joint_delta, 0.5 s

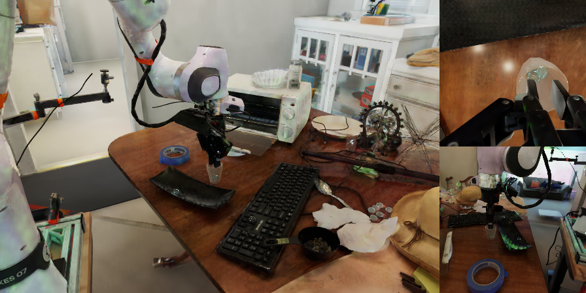R joints 21 18 9 -127 -7 147 9, 475 274 72, 0 -1 -100, -42 91 0, 21. Camera 226 -481 542, 30 84 -46, 94 -34 -1

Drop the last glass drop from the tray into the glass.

R503419512425523482496510
